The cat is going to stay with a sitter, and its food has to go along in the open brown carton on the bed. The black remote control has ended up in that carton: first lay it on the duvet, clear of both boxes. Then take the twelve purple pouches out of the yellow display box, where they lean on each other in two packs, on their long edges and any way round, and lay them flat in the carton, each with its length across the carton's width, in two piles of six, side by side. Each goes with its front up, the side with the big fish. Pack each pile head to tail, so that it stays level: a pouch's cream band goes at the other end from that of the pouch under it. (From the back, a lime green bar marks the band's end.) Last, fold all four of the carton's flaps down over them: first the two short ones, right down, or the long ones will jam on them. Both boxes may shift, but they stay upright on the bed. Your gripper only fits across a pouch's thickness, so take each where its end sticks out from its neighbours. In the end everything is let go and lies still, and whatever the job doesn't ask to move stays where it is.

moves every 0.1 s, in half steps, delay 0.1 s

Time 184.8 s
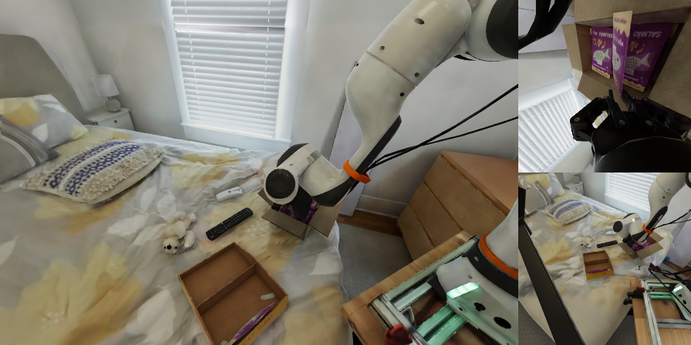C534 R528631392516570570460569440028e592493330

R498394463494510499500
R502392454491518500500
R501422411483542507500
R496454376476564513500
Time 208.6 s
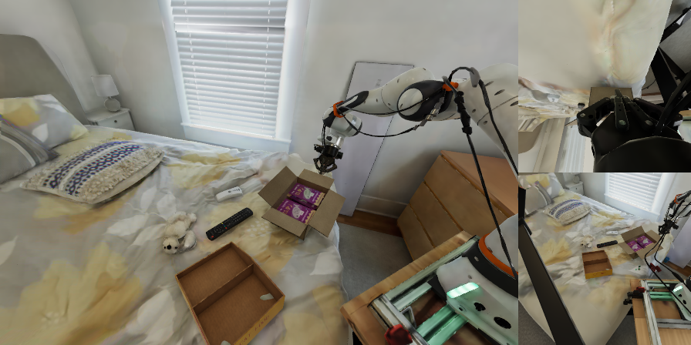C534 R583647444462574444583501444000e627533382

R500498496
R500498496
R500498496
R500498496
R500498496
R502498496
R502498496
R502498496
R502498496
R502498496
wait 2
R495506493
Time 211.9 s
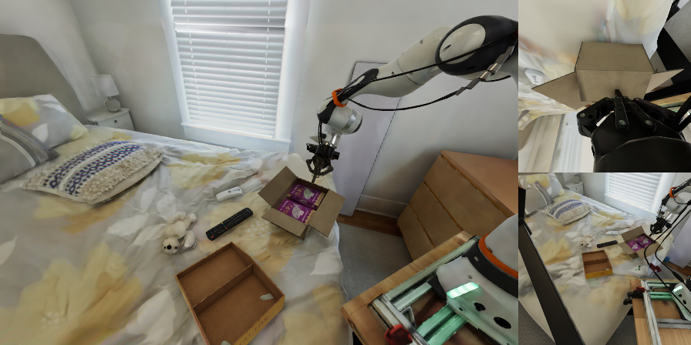C534 R564634413465574442585498447000e625505369

R480550504502508505500
R482536514502508505500
R482526518504506506500e506522516
R483518521503506508500e506520514
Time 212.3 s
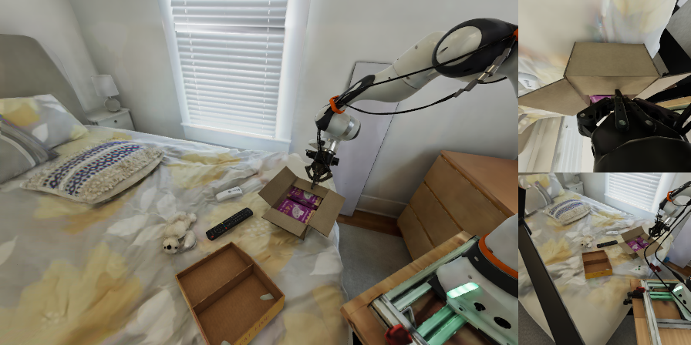C534 R564639410465574443584497446000e624506370

R483514521503506508500
R488516521502504505500
R488516521502504505500
R489514519502504505500
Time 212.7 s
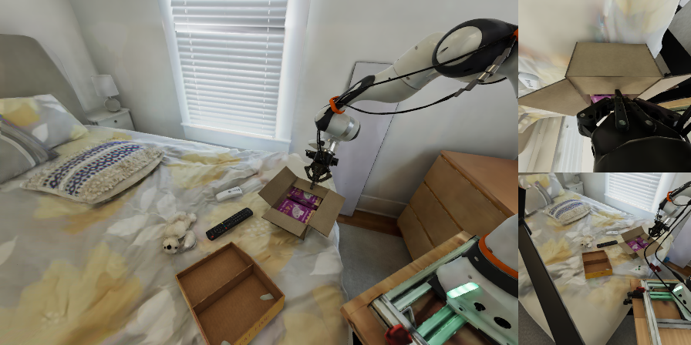C534 R563639411464574443584498445000e624506370

R489514519502504505500
R489514517
R489514517
R490514515
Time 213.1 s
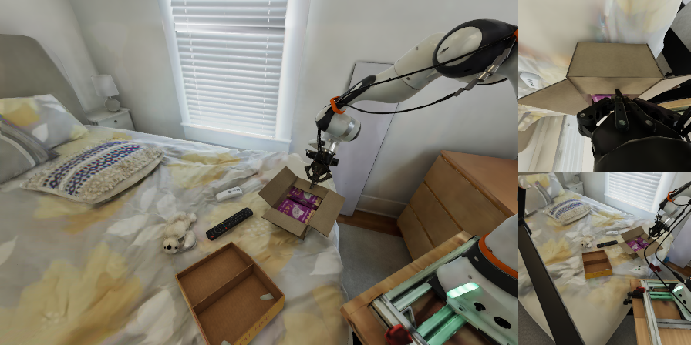C534 R563639411463573443583499445000e625507370

R490514515
R490498515
R490482515
R484452506505502494500
R478424490507502486500
R459426451517498460500
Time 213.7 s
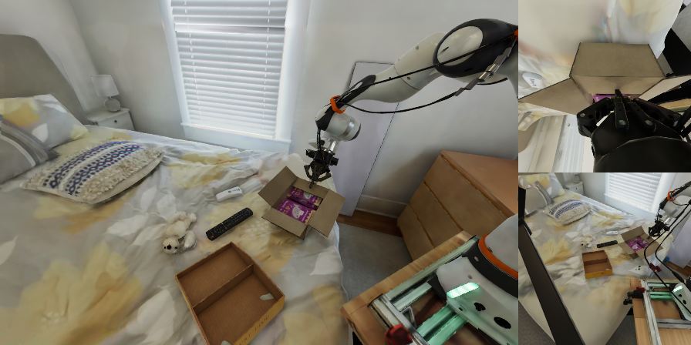C534 R562637412463574444583500444000e624505369

R445436411524494436500
R429458370536486413500
R421474346545480402500
R419484341560476407500
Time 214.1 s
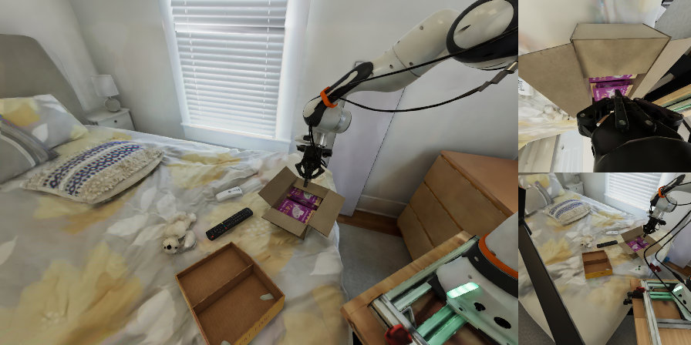C534 R550631398494588452582478448000e612497356

R420488348573474418500
R427488362590476439500
R430486373599478457500
R435484386608482474500
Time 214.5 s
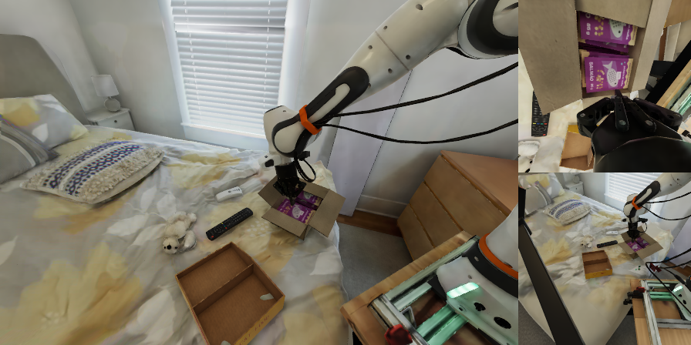C534 R535631375530594484580466451000e596493339

R435480395611486487500
R443490415602490496500e448508377
R448502433590496501500e442532394
R466534468568502502500
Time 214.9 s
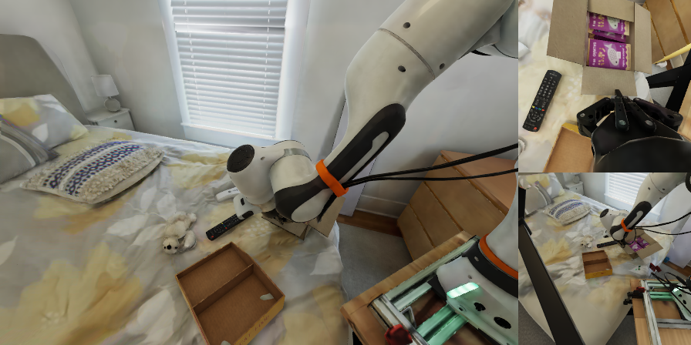C534 R524632354537586535584486447000e586493318

R475562501548504501500
R481564526530506501500
R483552540521506502500
R481526540517504502500
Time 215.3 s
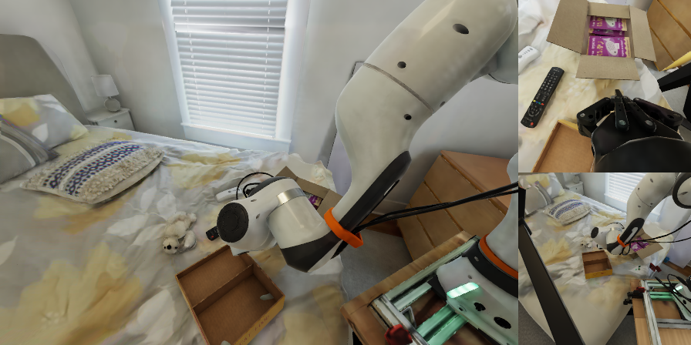C534 R523641347537578551584496446000e579500311

R477502533513502504500
R477490524512502503500
R481484522511502505500
R483484521512502503500
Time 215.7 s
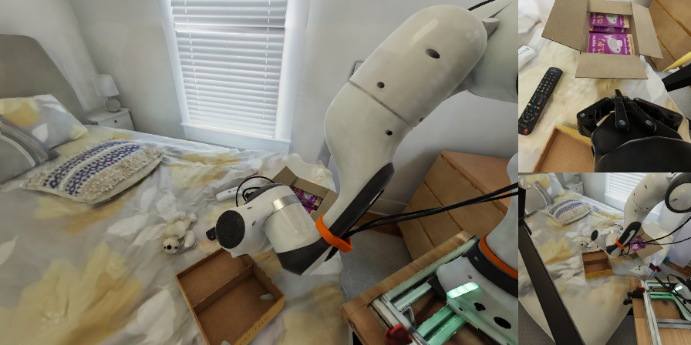C534 R522644349538577552583497445000e576504311

R488486521512502503500
R489488517510500503500
R495490511508500502500
R498494504
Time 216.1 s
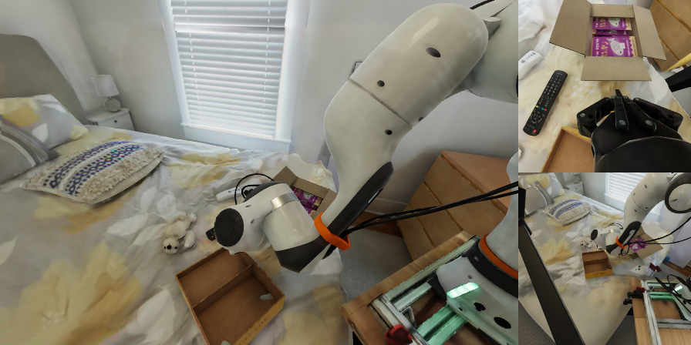C534 R520643352536576554583500444000e576504311

hold
hold
hold
hold
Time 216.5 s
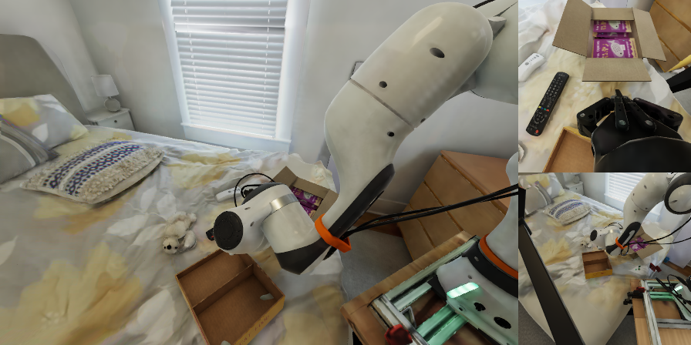C534 R520642351536575556583501444000e576504310

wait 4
R506508510499500497500
R514514522
R522524537500500496500
R528530547500500496500
R527504540
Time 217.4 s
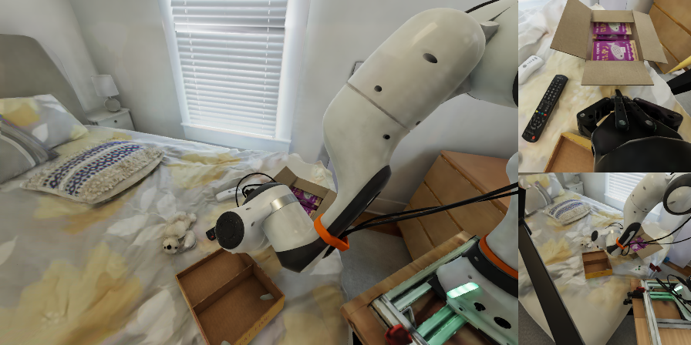C534 R522644355538573557583501444000e575504310

R521476530
R519440525
R524410523
R542398538494498499500
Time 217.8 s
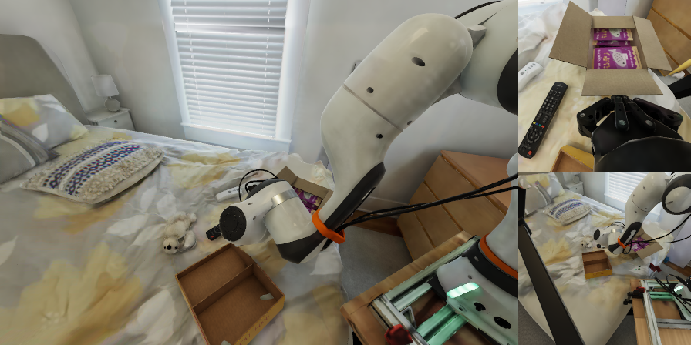C534 R524641361539572557582501443000e577503312

R559396553494498499500
R576424568494498499500
R586454579494498499500
R587498578494496499500
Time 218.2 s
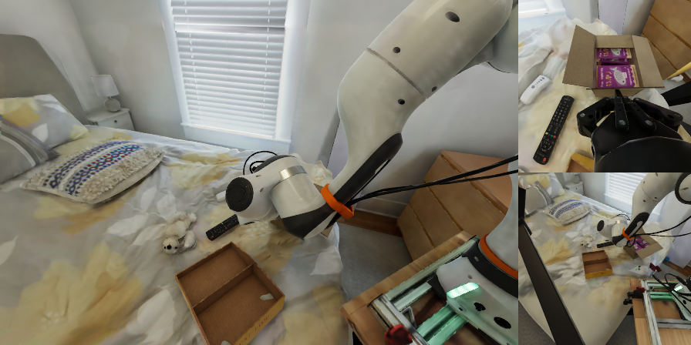C534 R530629372540571558582501442000e583496315

R581532570491496500500
R565556549491496500500
R550570531493496501500
R530566512493496501500
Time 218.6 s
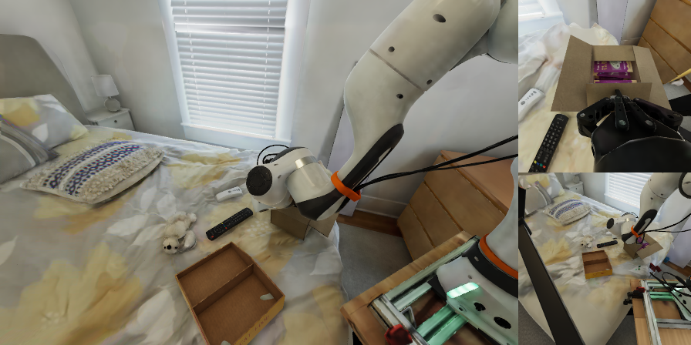C534 R539632382540571557582500442000e585495319

R515560501495496502500
R507540495494498504500
R503524495496500505500
R499510497497500505500
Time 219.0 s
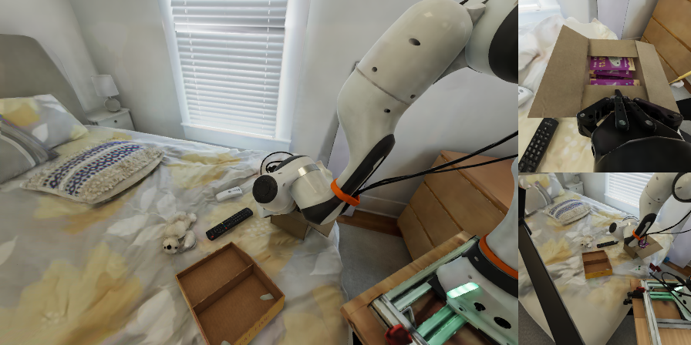C534 R542640383541572557583498444000e582498320

R496508498497500505500
R497508496497500505500
R497508496496500505500
R497508496496500505500e506496512
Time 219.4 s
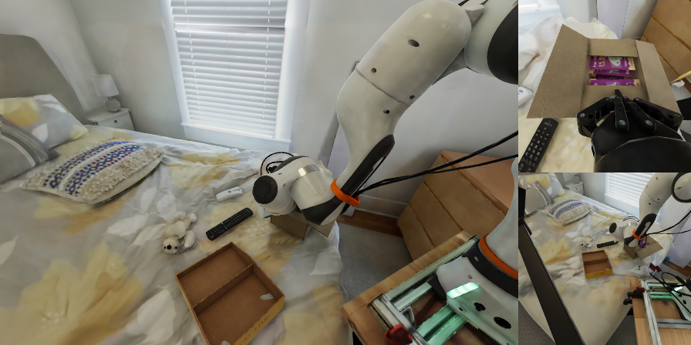C534 R542640383540572557582498443000e582498320

R499506497
R504506497
R504504495
R504504495
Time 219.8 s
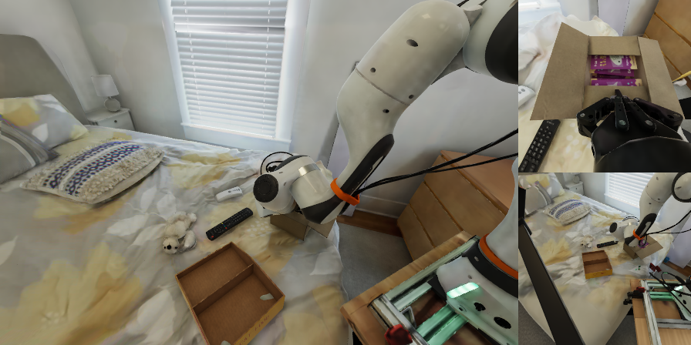C534 R541641383539573556583499444000e582498321

R507502495
R507502495
R507502495
R507486495
R507470495
R490438497
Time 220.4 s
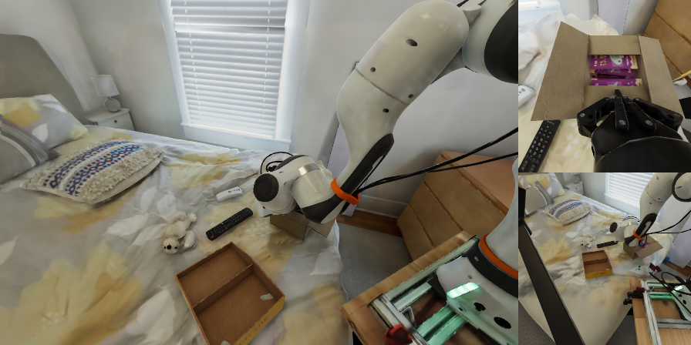C534 R541641384539573556583500444000e583498321

R474408499
R427410505
R386424511
R350450516498500495500
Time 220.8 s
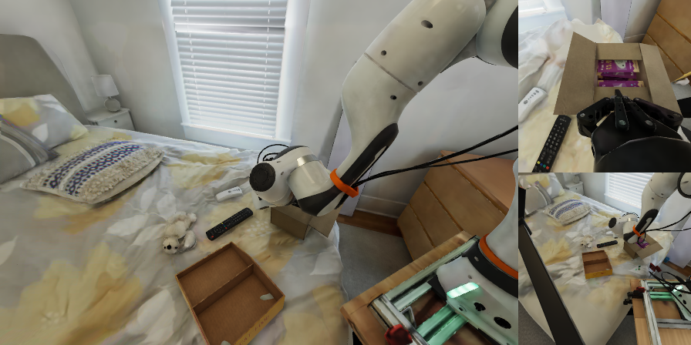C534 R532630386536574557583502444000e584496321

R329476519496502494500
R335510520495502491500
R344536520496504489500
R385572513496504489500
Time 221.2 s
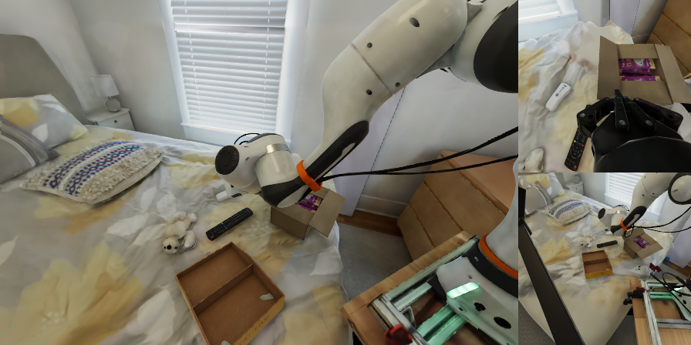C534 R509626389535574558583504445000e578505322

R420598506495504491500
R454592498495502491500
R475572492495502491500
R483538489495502493500
